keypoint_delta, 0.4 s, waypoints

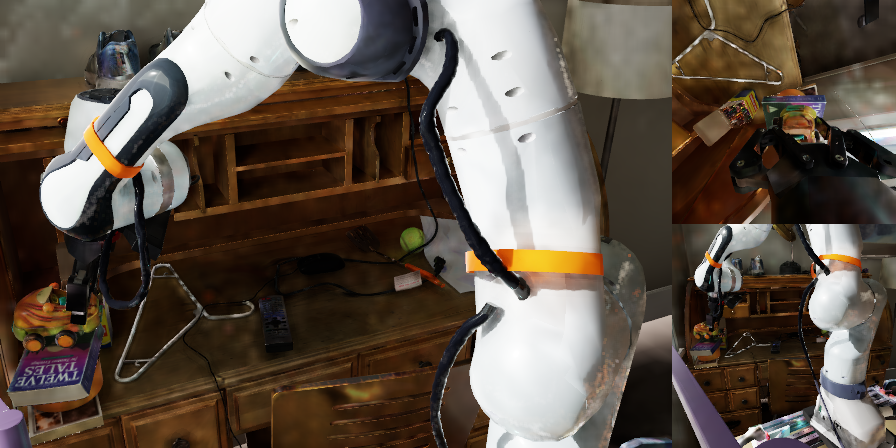R -380 524 826, -27 96 11, 8 13 -99, 59. Camera 715, 0 43 90, 100 0 0

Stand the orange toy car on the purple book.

R493526511505505465496495540
